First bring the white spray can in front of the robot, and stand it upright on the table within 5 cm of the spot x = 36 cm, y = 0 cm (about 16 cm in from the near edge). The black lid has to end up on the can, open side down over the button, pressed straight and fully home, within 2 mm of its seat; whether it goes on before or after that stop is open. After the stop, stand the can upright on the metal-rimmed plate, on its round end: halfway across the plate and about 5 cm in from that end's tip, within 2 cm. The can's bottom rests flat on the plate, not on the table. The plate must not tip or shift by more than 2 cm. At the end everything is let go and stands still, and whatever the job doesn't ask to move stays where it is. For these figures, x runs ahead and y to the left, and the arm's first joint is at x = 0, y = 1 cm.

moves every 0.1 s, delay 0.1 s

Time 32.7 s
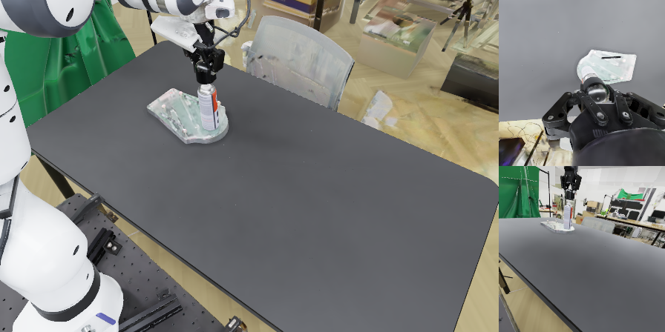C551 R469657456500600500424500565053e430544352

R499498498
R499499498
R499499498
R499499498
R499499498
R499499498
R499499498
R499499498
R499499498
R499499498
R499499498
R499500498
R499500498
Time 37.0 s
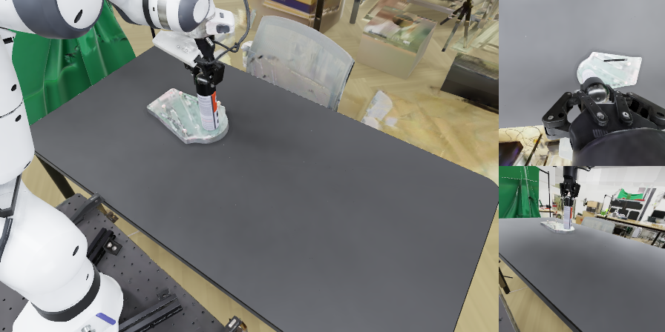C551 R468667454499600499424500565053e432546355

R503501503
hold
hold
hold
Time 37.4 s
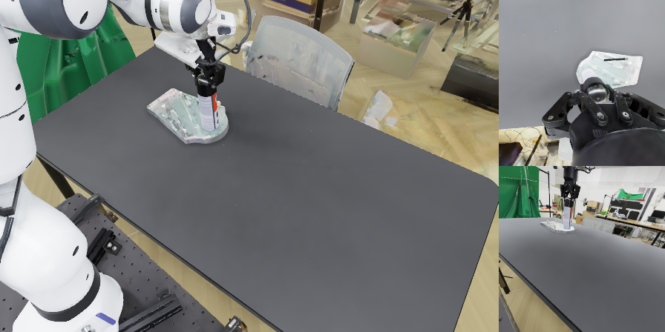C551 R468667455499600499424500565053e432547356

R501501499500500499535
R501501499500500499535
R501501499500500499535
R501498499500500499527
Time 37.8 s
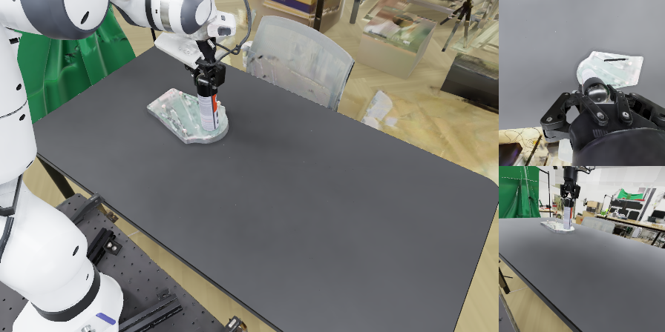C551 R468669455498600498424500565070e433547356

R501489502502500498518
R501482504503500498508
R501470504503500498500
R500461502
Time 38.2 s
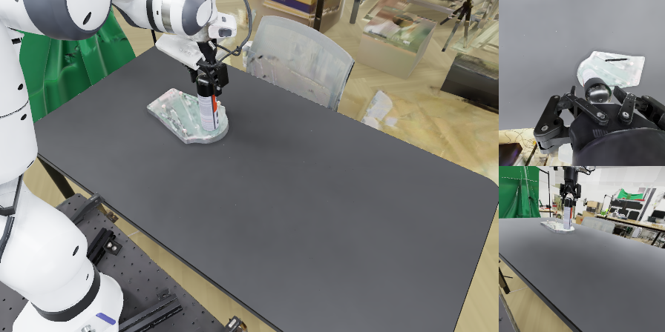C551 R469668455499600499424500565088e432547355

R499452500
R497446497
R496450496
R495456496
